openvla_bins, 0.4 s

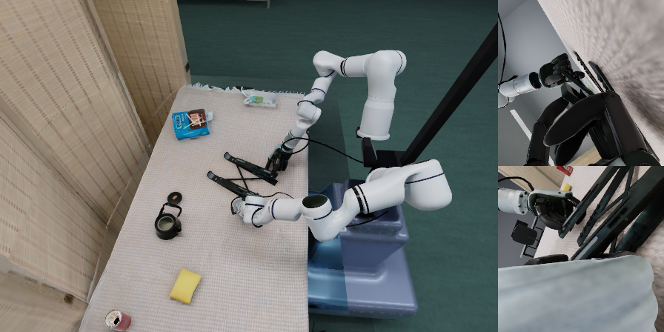R 92 38 1223, -52 81 -28, -30 13 95, 31, tips -10 96 123, -22 123 147, -28 76 93, -40 83 74, -56 82 64. L 24 123 1165, 41 -63 66, -60 36 72, 30, tips 22 93 121, 39 117 143, 35 79 83, 46 83 66, 66 81 64. Camera 1061, 0 -58 -81

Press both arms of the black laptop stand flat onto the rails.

142 112 134 129 123 128 98 128 128 128 128 129 128 128 128 128 128 128 128 128 128 128 119 141 114 127 121 134 106 128 127 129 128 130 129 128 128 128 128 128 128 128 128 128
